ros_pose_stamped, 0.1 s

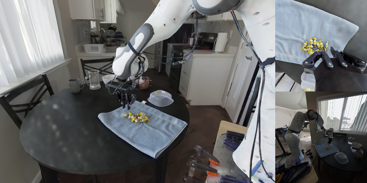R 620 -11 74, -2 0 -100, 99 11 -2, 30. Camera 150 561 496, 52 -76 -40, -82 -57 1
pose: {position: {x: 0.6202, y: -0.0107, z: 0.0744}, orientation: {x: -0.666, y: -0.746, z: 0.007, w: 0.009}}
gripper: {position: 0.0304}

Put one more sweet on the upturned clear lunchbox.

pose: {position: {x: 0.6254, y: -0.0021, z: 0.0364}, orientation: {x: -0.675, y: -0.738, z: 0.001, w: 0.001}}
gripper: {position: 0.0295}
